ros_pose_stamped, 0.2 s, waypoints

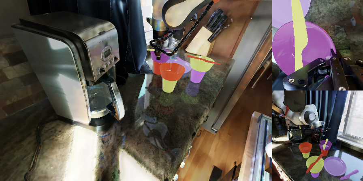R 630 -70 129, 9 -23 -97, -37 90 -24, 2. Camera 270 537 428, 52 -60 -61, -75 -66 1
pose: {position: {x: 0.6298, y: -0.0700, z: 0.1293}, orientation: {x: -0.192, y: 0.974, z: -0.121, w: 0.025}}
gripper: {position: 0.0024}

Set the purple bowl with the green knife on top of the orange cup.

pose: {position: {x: 0.6298, y: -0.0698, z: 0.1292}, orientation: {x: -0.192, y: 0.974, z: -0.120, w: 0.025}}
gripper: {position: 0.0001}
